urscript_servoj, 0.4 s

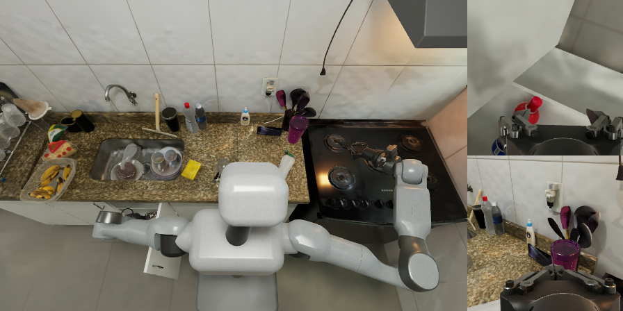R joints 15 -21 -42 92 73 -18 -61, 448 -471 347, 69 59 -42, 65 -76 0, 0. L joints 33 -22 75 -54 62 3 -24, 269 576 -296, 41 -15 -90, -30 91 -29, 88. Camera -162 -4 1275, 50 2 -87, 2 -100 -1
servoj([0.2534, -0.3616, -0.7331, 1.6002, 1.2802, -0.3123, -1.0635]) # right
rq_move(255) # right
servoj([0.5762, -0.3911, 1.3046, -0.9466, 1.0792, 0.0502, -0.4163]) # left
rq_move(3) # left

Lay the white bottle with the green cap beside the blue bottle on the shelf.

servoj([0.6226, -0.0412, 1.2545, -1.3772, 0.6728, -0.0551, -0.4365]) # left
rq_move(2) # left
